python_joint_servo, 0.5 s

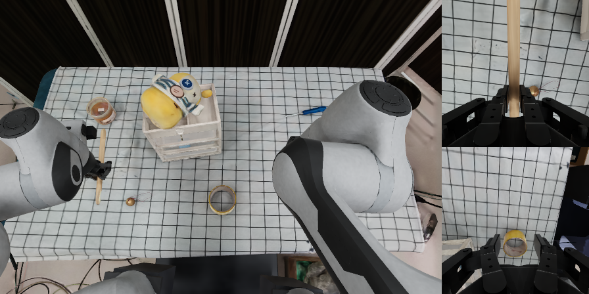R joints 10 -31 2 -154 11 120 40, 338 -147 265, -7 14 -99, -98 -18 5, 47. L joints 28 -21 -10 -165 -4 144 -34, 319 370 154, -2 2 -100, 20 -98 -2, 14. Camera 158 3 870, 37 3 -93, 10 -100 1
right.servo_j([0.170, -0.541, 0.028, -2.692, 0.198, 2.100, 0.698])
right.gripper.move(0.047)
left.servo_j([0.495, -0.365, -0.171, -2.885, -0.065, 2.518, -0.589])
left.gripper.move(0.014)

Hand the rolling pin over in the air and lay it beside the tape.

right.servo_j([0.239, -0.428, 0.022, -2.655, 0.294, 2.169, 0.624])
left.servo_j([0.427, -0.686, -0.026, -2.992, -0.026, 2.303, -0.090])
left.gripper.move(0.000)
